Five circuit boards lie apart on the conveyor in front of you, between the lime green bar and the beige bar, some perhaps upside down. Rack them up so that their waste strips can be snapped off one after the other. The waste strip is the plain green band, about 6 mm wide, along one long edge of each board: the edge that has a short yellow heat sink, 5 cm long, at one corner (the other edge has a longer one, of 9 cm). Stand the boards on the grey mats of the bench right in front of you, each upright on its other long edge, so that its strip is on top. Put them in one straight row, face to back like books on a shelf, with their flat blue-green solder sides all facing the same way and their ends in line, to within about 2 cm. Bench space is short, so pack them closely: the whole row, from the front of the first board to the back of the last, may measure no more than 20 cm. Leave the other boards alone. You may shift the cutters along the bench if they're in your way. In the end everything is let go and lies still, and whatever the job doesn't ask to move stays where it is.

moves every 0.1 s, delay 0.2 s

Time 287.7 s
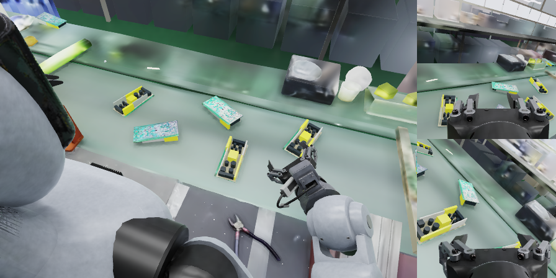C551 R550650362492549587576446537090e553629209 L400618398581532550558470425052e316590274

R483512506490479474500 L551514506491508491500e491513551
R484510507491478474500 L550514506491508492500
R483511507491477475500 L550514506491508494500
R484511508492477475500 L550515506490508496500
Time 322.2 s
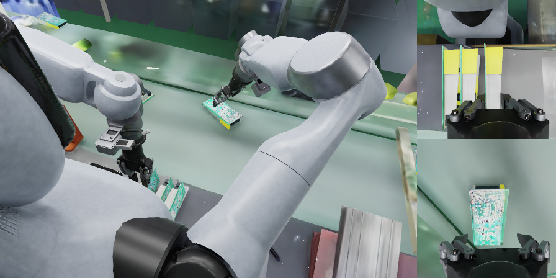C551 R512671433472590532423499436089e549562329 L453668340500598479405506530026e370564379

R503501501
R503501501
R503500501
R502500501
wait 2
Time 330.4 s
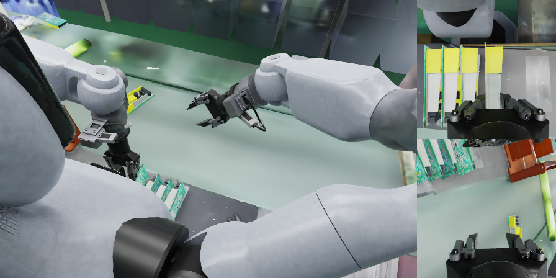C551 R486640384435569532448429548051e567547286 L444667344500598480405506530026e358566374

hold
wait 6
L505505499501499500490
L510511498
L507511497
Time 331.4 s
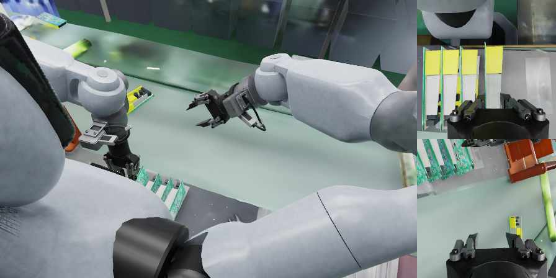C551 R486640384434569531448429548051e568549286 L444669343500598480405506530026e359566375

L503508499
L501504500501500500514
L500501500501500500505
hold
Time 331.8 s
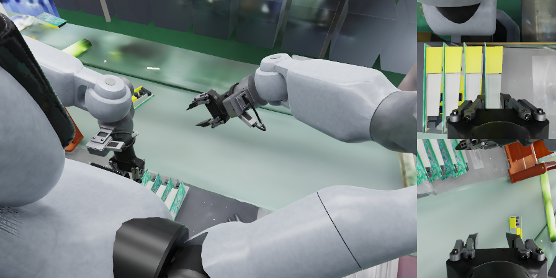C551 R486640384434569531448429548051e568549286 L446672342500598480405505529026e363567377

hold
hold
hold
hold
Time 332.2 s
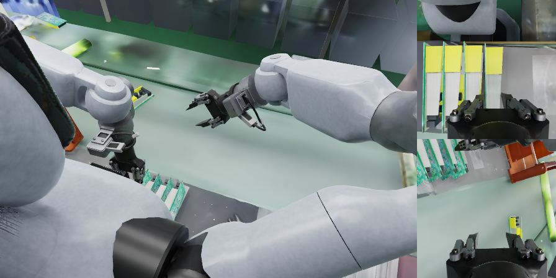C551 R486640384434569531448429548051e568549286 L446673342500598481405505529031e363567377

L500492500
L500486500
L501478508502500499500
L500474514504499498500e487483486
L503481536510498495540e481487484
L503491554515498493540
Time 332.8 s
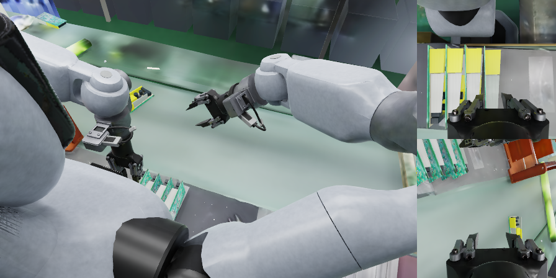C551 R486640384434569531448429548051e568549286 L446666343500598482404505529031e361565375

L502500562517499493540
L501504566517499494529
L497508567515500495517
L495510567514501495507
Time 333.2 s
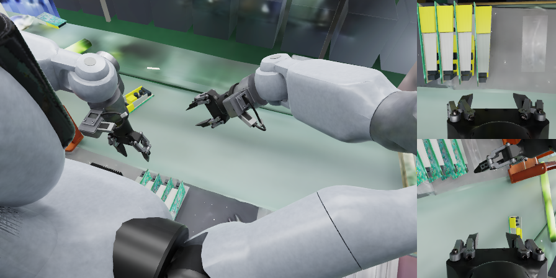C551 R486640384434569531448429548051e568549286 L447663366510599505405508530078e353563369

L492511566513503496500
L490511566512504497500
L487510566510505497500
L484510566509506498500e483522493
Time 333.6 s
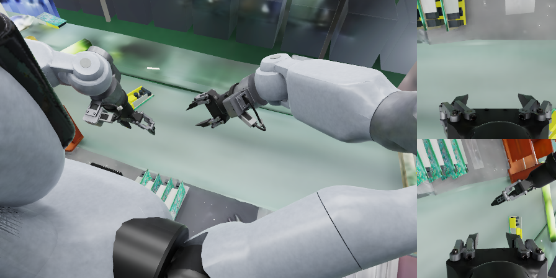C551 R486640384434569531448429548051e568549286 L446666395518595526407507537089e345569366

L479509567509507499500e485519493
L477507566507508499500
L469506564505507501500
L463506564505507502500
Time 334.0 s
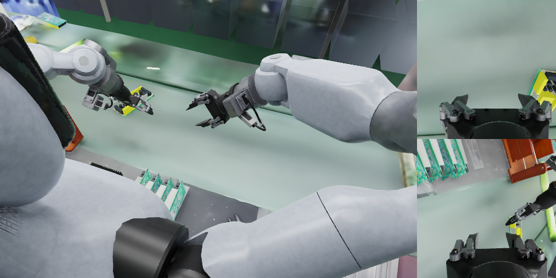C551 R486640384434569531448429548051e568549286 L440668422525589537413504550089e339576364

L461506556503506501500
L458507548502504500500e496498495
L468506532501502499500e499492496
L477503520
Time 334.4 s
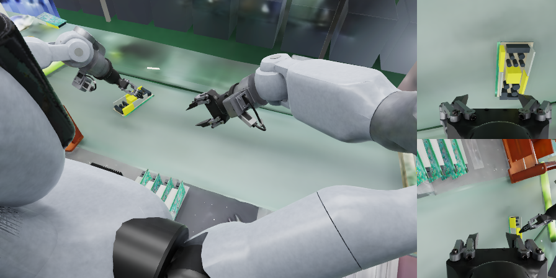C551 R486640384434569531448429548051e568549286 L428670444530587539421500561089e337579362

L490501509
L496500504
L499500502
L499500502
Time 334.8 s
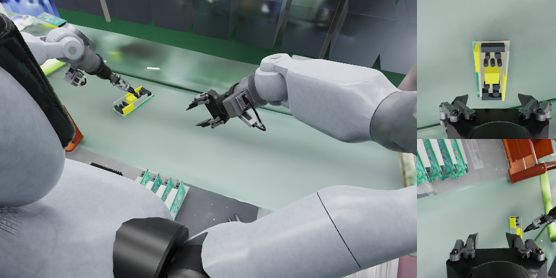C551 R486640384434569531448429548051e568549286 L421671451531587539421500561089e336578361

L498500502
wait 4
L499508499
L499516499
L498527497
L499531497500501500500e509497508
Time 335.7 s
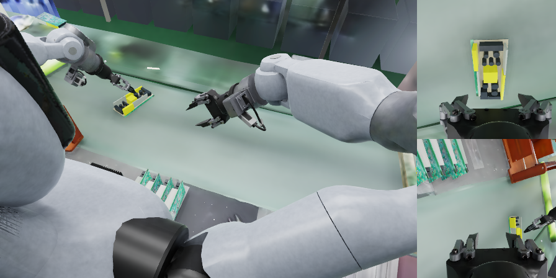C551 R486640384434569531448429548051e568549286 L421673452531586540421500561089e337578362

L501530500e514494512
Re505508499 L502526504
Re506509499 L503516505
L501511501
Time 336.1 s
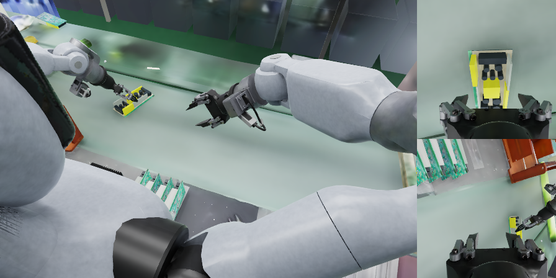C551 R486640384435569531448429548051e568549286 L421683452532586540421500562089e340577364

L501505501499500500460
L501503499499500500460e504497503
L500501499500500500460
L499501499500500501460
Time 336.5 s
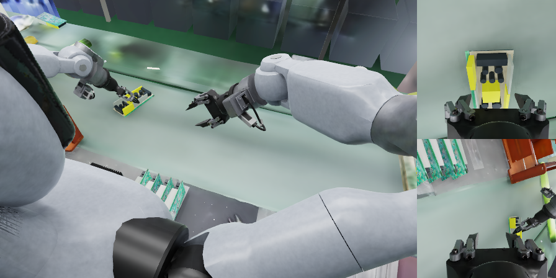C551 R486640384434569531448429548051e569550286 L422687453531586540421500562071e342578367

L500501499500500501460
L500501499500500501460
L500494499
L500487499
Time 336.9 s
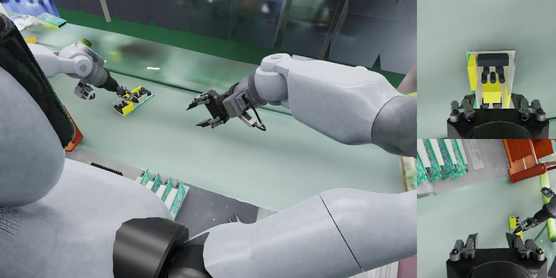C551 R486640384434569531448429548051e569551286 L422687453531586540421500562064e343577367

L506474498499500498490
L512466496499501497490
R499501500e505508500 L529463487498502492490e499483493
R499502501e505509501 L541465476496502489490e500483494
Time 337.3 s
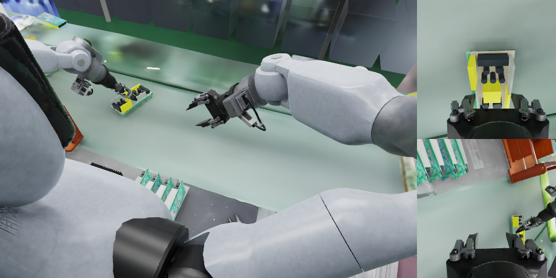C551 R486640384434569531448429548051e569551286 L422681452531587538421501562064e342575365

R498501501 L545472464494502487490
R498501501 L547476456492501484490
R498502501 L545480450491502484490
R498502501 L543482448490502484490
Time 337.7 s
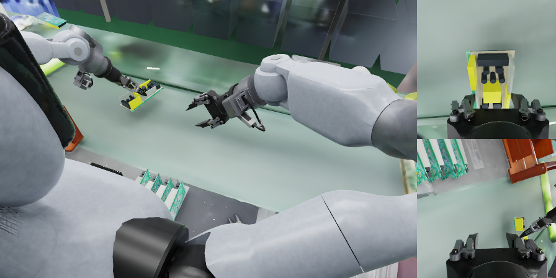C551 R486640384434569531448429548051e570553286 L437669441546583531424519562064e340571363

R498502500 L541483444488502485490
R498502501e504508502 L538484442488503487490e494500494
R498502501e504509502 L536485440488504487490e496500495
R498502500 L533486440487503488490
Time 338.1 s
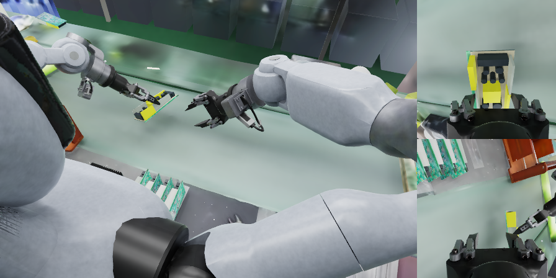C551 R485641385434569531448429548051e570553287 L452663423562576519430542558064e336573359

R498501501 L530487443487503490490
R498501501 L528487446488504491490
R498501500 L520490462491502493490
L512494476495501496490
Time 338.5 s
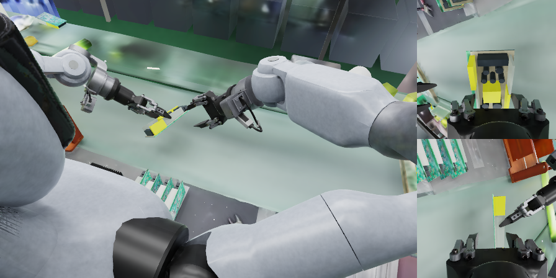C551 R484642385434569531448429548051e571555287 L467657396575566501442565550064e335574358

L506496490498501498490
L503497496
L502498499
L502498500
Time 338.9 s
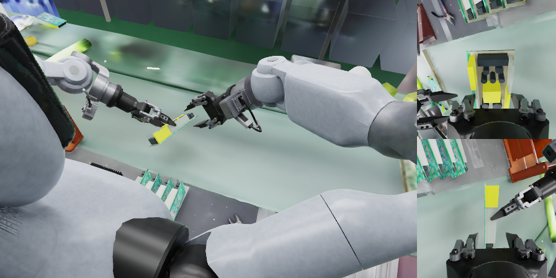C551 R484642385434569531448429548051e571555288 L471655388578562496446570547064e335574358

L501498500
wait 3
R495506502
R489512505
R483518506
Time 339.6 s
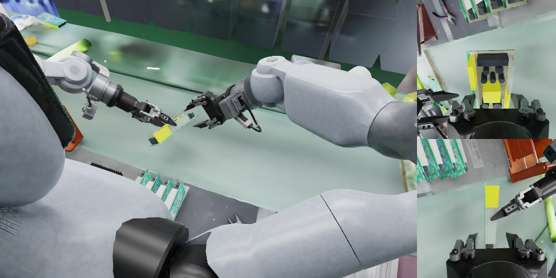C551 R484642385435569531448429548051e571555289 L471655388578562495447571547064e335574358

R481521507499501501500
R487516505
R492509503
R497503504500500500460
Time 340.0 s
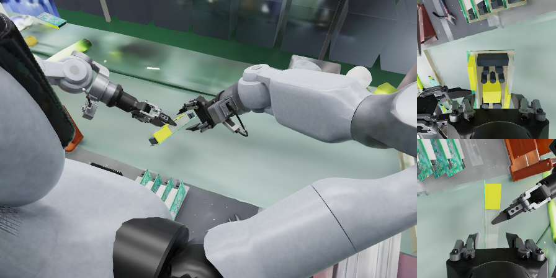C551 R478649388434569531449429549051e569556295 L471655388578562495447571547064e335574358

R499501502500500500460
R501499502501500500461
R501500501500500500475
R501500501500500500475
